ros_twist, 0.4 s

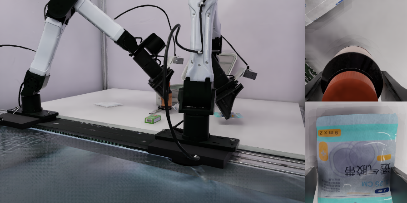R 278 -323 41, 19 -53 -83, -94 -35 1, 63. L 296 -86 73, 43 -54 -72, -79 -61 -1, 44. Camera -570 -490 237, 87 46 -19, 47 -88 0

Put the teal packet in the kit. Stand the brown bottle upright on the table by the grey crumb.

right_twist: {linear: {x: 0.000, y: 0.000, z: 0.000}, angular: {x: 0.00, y: 0.00, z: 0.00}}
right_gripper: {position: 0.023}
left_twist: {linear: {x: -0.187, y: 0.183, z: 0.027}, angular: {x: 0.04, y: 0.00, z: 0.51}}
left_gripper: {position: 0.000}
